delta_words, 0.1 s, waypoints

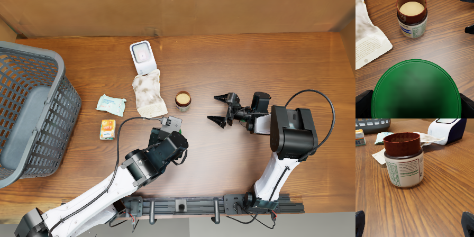R 147 859 326, -93 19 32, 34 9 94, 91. L -24 741 184, 17 74 65, 96 2 -28, 68. Camera 902, 0 95 31, 100 0 0

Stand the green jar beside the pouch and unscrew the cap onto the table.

R right 75 up 49 near 2 tipaway 4 cw 14 tipright 1 open 1 L right 98 down 46 away 68 tipnear 1 cw 12 close 6
